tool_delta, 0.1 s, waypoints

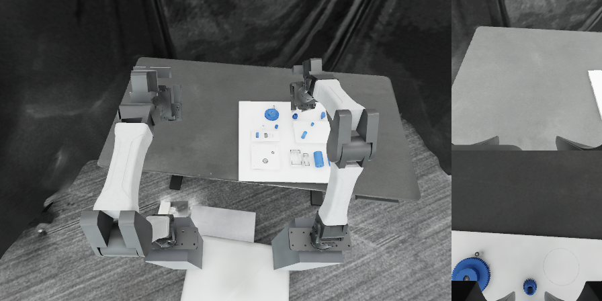R 282 813 614, -2 88 48, 100 0 4, 37. L -193 641 476, 2 66 75, 100 1 -3, 74. Camera 871, -1 88 47, 100 1 0

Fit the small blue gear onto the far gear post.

R490502521499496500499 L500500500500500500500
